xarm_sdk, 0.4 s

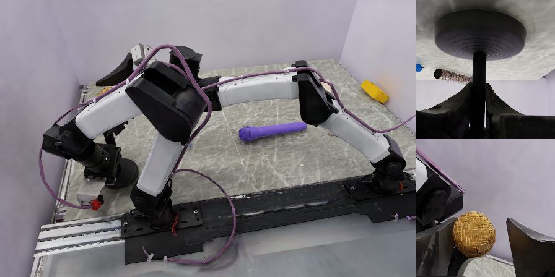R 168 402 287, -16 97 21, 88 5 47, 66. L 188 416 67, 47 -15 -87, 29 96 -1, 17. Camera -489 273 687, 75 -13 -65, -18 -98 -1
right.set_servo_cartesian([167.7, 401.6, 287.5, 66.4, -59.1, -150.0])
right.set_gripper_position(639)
left.set_servo_cartesian([188.0, 415.9, 66.7, -179.2, 29.7, 163.8])
left.set_gripper_position(163)

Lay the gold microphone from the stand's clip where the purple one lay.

right.set_servo_cartesian([167.7, 405.9, 277.4, 68.5, -59.9, -152.2])
right.set_gripper_position(642)
left.set_servo_cartesian([192.8, 420.9, 66.6, -179.8, 30.4, 164.8])
left.set_gripper_position(0)
